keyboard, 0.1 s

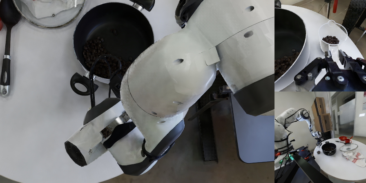R 43 1002 184, 54 65 54, 70 0 -71, 25. Camera 1080, 0 98 18, 100 0 0

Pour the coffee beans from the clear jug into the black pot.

> r17 x25
